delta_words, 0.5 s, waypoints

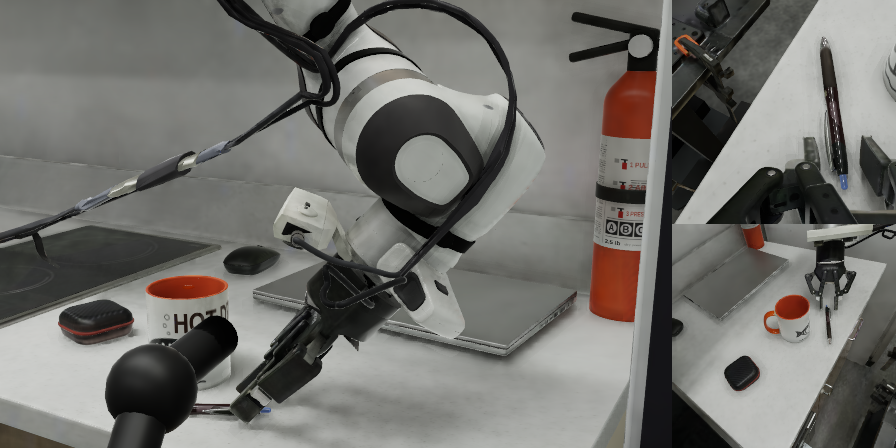R -79 329 716, -69 72 3, 5 0 100, 32. Camera 350, 0 23 97, 100 0 0

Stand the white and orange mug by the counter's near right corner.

R left 14 up 126 away 9 tipnear 4 cw 8 tipright 20 close 1
